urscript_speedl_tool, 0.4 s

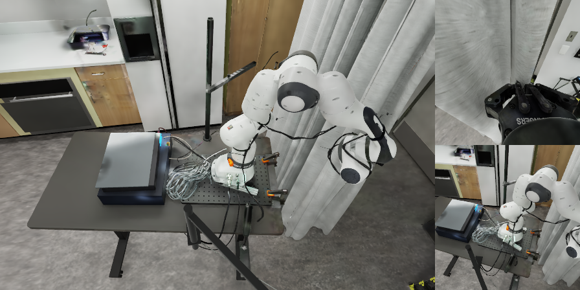R 729 923 725, 68 36 64, 69 -2 -72, 8. Camera 1155, 0 77 64, 100 0 0

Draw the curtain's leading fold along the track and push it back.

speedl(in_tool([-0.019, 0.101, -0.059, -0.17, 0.01, 0.09]), a=5)
rq_move(254)
